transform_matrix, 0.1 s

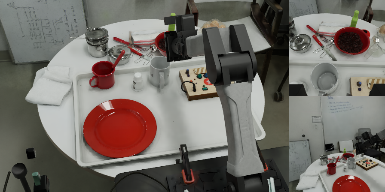R 605 1 173, 81 1 -59, 2 -100 0, 34. Camera -277 288 947, 67 -13 -73, -20 -98 0
matrix: 0.590 0.015 0.807 0.605 0.013 -1.000 0.010 0.001 0.807 0.005 -0.591 0.173; gripper: 0.034

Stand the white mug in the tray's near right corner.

matrix: 0.612 0.014 0.791 0.602 0.008 -1.000 0.011 0.004 0.791 0.000 -0.612 0.157
